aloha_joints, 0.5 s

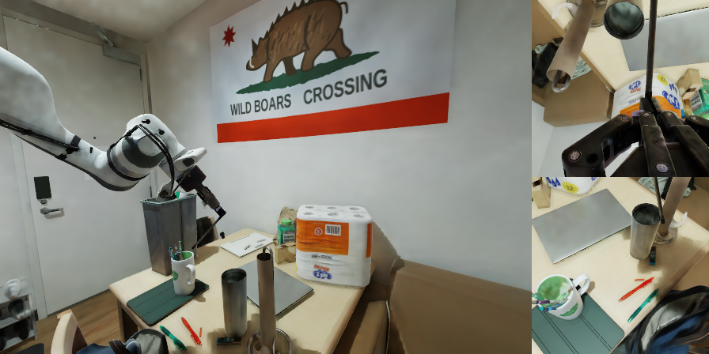R joints 9 -9 -14 -131 -34 154 40, 616 -77 389, 53 -26 -81, 38 92 -5, 6. Camera 224 -624 575, 74 66 -11, 67 -75 -2
[0.149, -0.151, -0.243, -2.291, -0.591, 2.687, 0.706, 0.07]

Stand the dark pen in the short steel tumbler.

[0.001, -0.141, -0.063, -2.296, -1.095, 2.535, 1.502, 0.00]
